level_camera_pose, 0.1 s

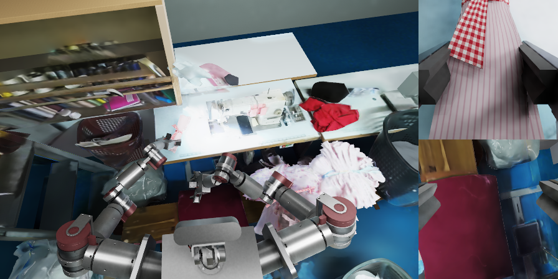R -123 1173 437, -42 89 20, 2 -21 98, 81. L -244 1235 780, 21 75 63, 95 -1 -31, 49. Camera 1279, -2 85 53, 100 3 0
R469793359458589520502479598081 L439809445521575563595499469049

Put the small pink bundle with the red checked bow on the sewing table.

R469794358458589519501479598083 L439810445521575563595500468008
